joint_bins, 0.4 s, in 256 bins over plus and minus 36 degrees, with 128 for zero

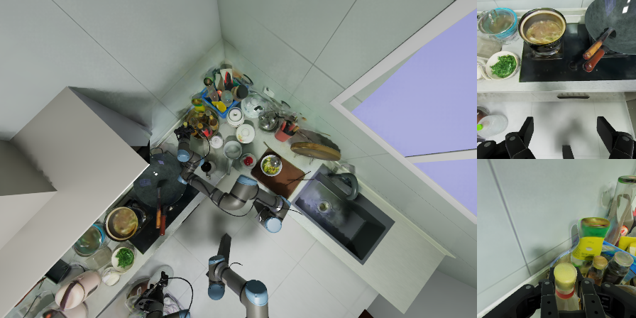R joints -78 -141 -57 -26 48 33, 960 -413 239, 66 -56 -50, -64 -77 0, 29. L joints -46 -53 -110 -85 73 40, 370 358 413, 48 2 -88, 0 -100 -2, 87. Camera 418 -394 1453, 7 -7 -100, -74 -67 0

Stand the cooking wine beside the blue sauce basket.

128 131 132 120 128 128 0 128 128 128 128 128 128 255
